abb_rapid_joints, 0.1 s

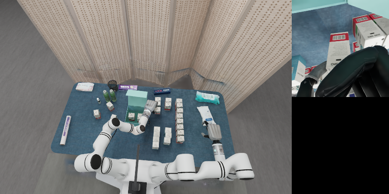R joints 5 -56 -5 -94 91 -92 188, 301 -421 262, 36 58 -73, 89 0 45, 56, tips -23 90 129, -32 141 135, -30 88 80, -45 93 66, -61 88 57. L joints -86 -116 -21 -58 9 59 47, 498 -91 123, 8 -51 -86, 97 -15 18, 38, tips -5 89 129, 12 126 143, 18 90 83, 33 90 74, 51 91 69. Camera -86 -44 1317, 50 4 -86, 7 -100 0
T_ROB_R: MoveAbsJ [5.0,-56.1,-4.8,-94.2,91.3,-91.8,188.2], vmax, fine, tool0;
T_ROB_R: g_MoveTo 55.7;
T_ROB_R: Set_thumb [-22.6,90.0,129.4];
T_ROB_R: Set_index [-31.5,140.9,135.4];
T_ROB_R: Set_middle [-29.7,87.6,79.5];
T_ROB_R: Set_ring [-45.5,92.7,66.1];
T_ROB_R: Set_little [-60.6,87.8,57.2];
T_ROB_L: MoveAbsJ [-85.9,-115.9,-21.5,-58.4,8.9,58.8,47.4], vmax, fine, tool0;
T_ROB_L: g_MoveTo 38.0;
T_ROB_L: Set_thumb [-5.4,88.8,129.0];
T_ROB_L: Set_index [11.6,125.6,142.9];
T_ROB_L: Set_middle [18.1,90.1,83.3];
T_ROB_L: Set_ring [33.0,89.8,73.7];
T_ROB_L: Set_little [51.2,90.9,69.2];

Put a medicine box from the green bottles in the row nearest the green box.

T_ROB_R: g_MoveTo 55.9;
T_ROB_R: Set_thumb [-22.5,90.1,129.3];
T_ROB_R: Set_index [-31.5,140.8,135.4];
T_ROB_L: MoveAbsJ [-88.4,-121.7,-21.3,-49.0,7.6,56.7,48.9], vmax, fine, tool0;
T_ROB_L: g_MoveTo 21.1;
T_ROB_L: Set_thumb [-5.3,88.4,129.4];
